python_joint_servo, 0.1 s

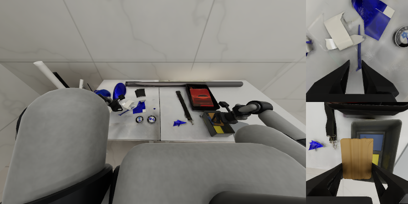R joints 26 68 33 -122 78 73 4, 389 -396 114, 29 13 -95, 4 -99 -12, 72. L joints -23 49 -25 -75 6 23 -53, 551 350 54, 27 -33 -91, -78 -62 0, 31. Torso joints 626. Base. Camera 64 60 648, 69 0 -72, 0 -100 0
right.servo_j([0.456, 1.184, 0.577, -2.126, 1.368, 1.281, 0.061])
right.gripper.move(0.072)
left.servo_j([-0.404, 0.848, -0.443, -1.311, 0.098, 0.410, -0.922])
left.gripper.move(0.031)
torso.move(0.626)
base.move(0.000, 0.000, 0.000)

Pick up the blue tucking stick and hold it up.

right.servo_j([0.441, 1.203, 0.554, -2.102, 1.349, 1.281, 0.074])
right.gripper.move(0.061)
left.servo_j([-0.404, 0.847, -0.443, -1.310, 0.097, 0.409, -0.922])
base.move(0.000, 0.000, -0.001)
